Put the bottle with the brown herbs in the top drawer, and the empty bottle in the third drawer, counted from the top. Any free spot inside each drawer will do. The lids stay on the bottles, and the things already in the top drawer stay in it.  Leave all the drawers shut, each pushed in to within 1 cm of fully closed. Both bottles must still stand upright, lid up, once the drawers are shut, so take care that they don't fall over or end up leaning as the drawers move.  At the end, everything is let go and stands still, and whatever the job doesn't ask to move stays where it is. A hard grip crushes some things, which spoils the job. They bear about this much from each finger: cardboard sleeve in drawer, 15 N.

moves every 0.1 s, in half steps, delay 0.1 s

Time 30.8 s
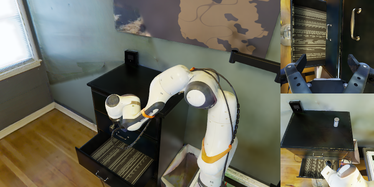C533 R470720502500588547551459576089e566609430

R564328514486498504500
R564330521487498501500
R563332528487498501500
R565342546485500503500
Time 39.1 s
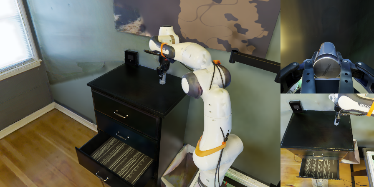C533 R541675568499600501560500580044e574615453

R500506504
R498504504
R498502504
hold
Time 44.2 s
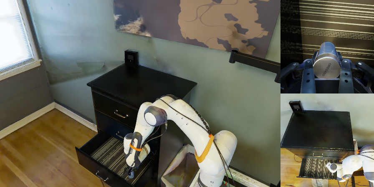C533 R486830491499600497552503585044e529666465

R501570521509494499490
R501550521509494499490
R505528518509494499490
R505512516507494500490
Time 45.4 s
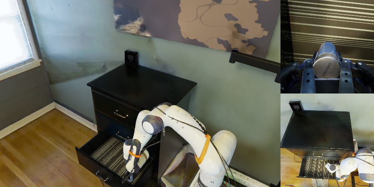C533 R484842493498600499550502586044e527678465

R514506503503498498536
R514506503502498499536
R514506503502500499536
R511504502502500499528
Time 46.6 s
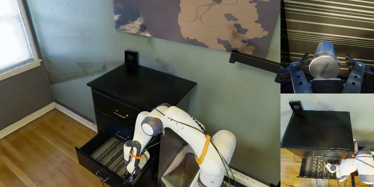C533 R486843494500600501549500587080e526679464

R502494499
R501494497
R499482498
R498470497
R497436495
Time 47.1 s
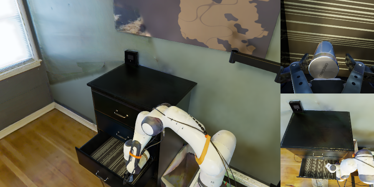C533 R485842494499600501549500587080e526678464

R496406491
R499386487501502497500
R504376483501502494500
R505362475507506488500
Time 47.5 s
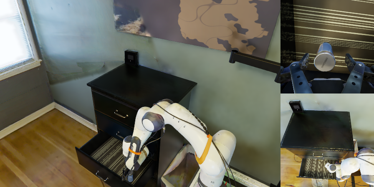C533 R482832496497600503549499587080e526669462

R508350468511508483500
R485362440516512480460
R465380413520512480460
R440422382520512480460
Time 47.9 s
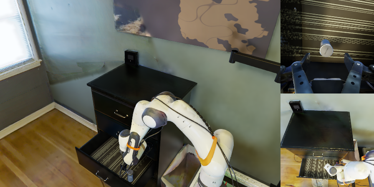C533 R479813493503599510550490586071e524654450

R423458364521512481460
R414490360520512482460
R407510372522512483460
R415546405522512483461
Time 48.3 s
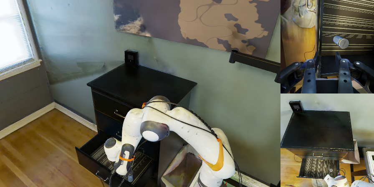C533 R468804472511597520551478583034e518648426

R423578436525512484470
R450616482525512484479
R471640514523510485489
R495626544522508486500
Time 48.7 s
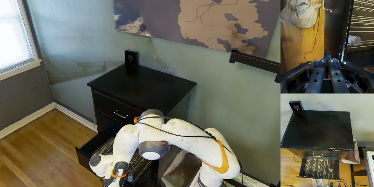C533 R459810459519594529552465578001e513657412

R508604557517506486500
R519568562516506487500
R523542561514504489500
R531524563512504490500
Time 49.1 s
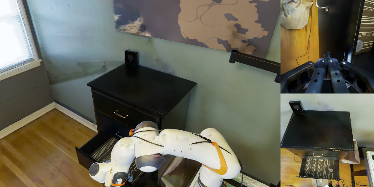C533 R461823467525590536552456574000e509672410

R541516567511504488500
R552516576515504486500
R568514597517504482500
R581514614519504481500
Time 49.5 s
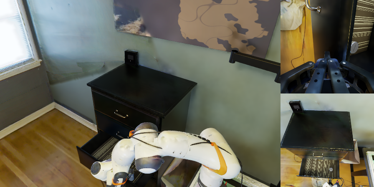C533 R465823474528587540551451571000e509675411

R587516623520502480500
R591516625520502480500
R590514620519502481500
R590514616519504481500
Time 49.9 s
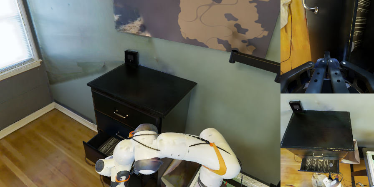C533 R475824488535582546548442566000e508678413

R587514613517504482500
R586514611517504482500
R586514611517502482500
R578516602516502485500
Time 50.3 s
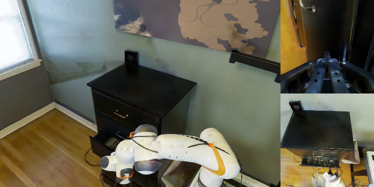C533 R486823503541575552544434561000e508682416

R570518593515502486500
R557518577511502488500
R546520563507500493500
R539520553504500495500
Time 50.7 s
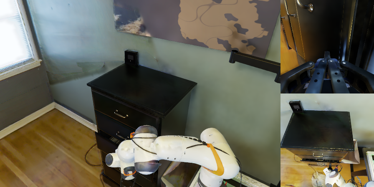C533 R495823514545570555541429557000e508686419

R537520550
R535520546
R534520545
R527520538
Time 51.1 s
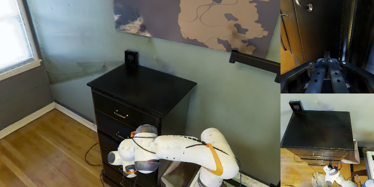C533 R498823519546569556541428555000e509687421

R520520527
R521520525
R521520525
R521520525
R521520525
R521520525
R521520525
R514514517
R507510507499498498500
R488498482494498502500
R471486455491498504500
R452468429485498507540
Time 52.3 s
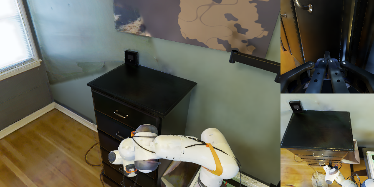C533 R498823520546569556542428555000e509686421

R440454403482498509540
R441446391479498509540
R449442388478500507540
R467452405481500503540
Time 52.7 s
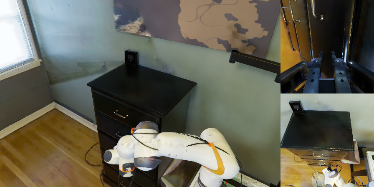C533 R488816511540574554545433559025e509679418

R483464423484502501540
R500482448486502497540
R509494466488502496540
R514504477491502497533
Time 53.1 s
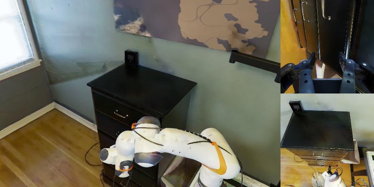C533 R483810503538578550547437562060e510670416

R513506480492502495524
R510508482492502495516
R507508481493502497507
R504506483493502497500
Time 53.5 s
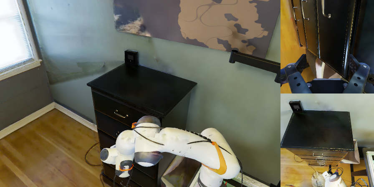C533 R484810502539578549546437563089e510669416

R502502489
R502500496
hold
hold
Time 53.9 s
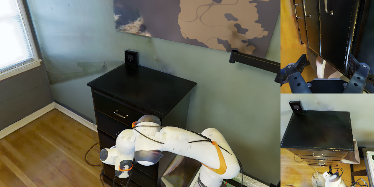C533 R484811500540579547546438564088e510668416

hold
hold
hold
hold
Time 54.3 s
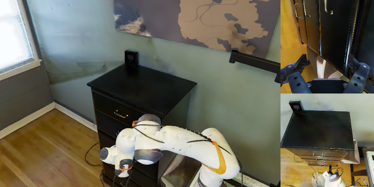C533 R485810500540579547546439564088e510668417

hold
hold
hold
hold
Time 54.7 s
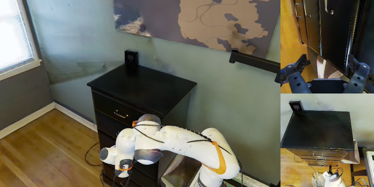C533 R485811500540579546546439564088e510668417

hold
hold
hold
hold
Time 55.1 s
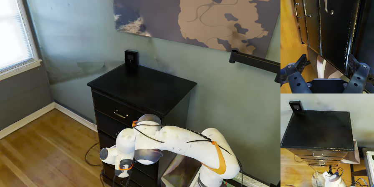C533 R485811500540579546546439564088e510668417

hold
hold
hold
hold
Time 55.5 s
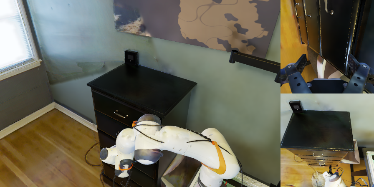C533 R485811500540579546546439564088e510668417

done
